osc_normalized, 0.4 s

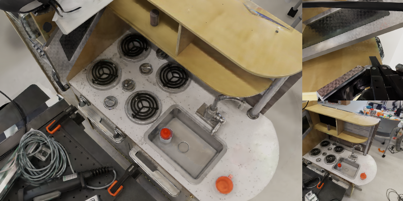R 466 264 442, -2 45 -89, -100 -3 1, 1. Camera 267 -284 1062, 29 29 -91, 71 -71 0

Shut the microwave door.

[0.019, -0.060, -0.238, -0.021, 0.005, -0.023, 0.96]
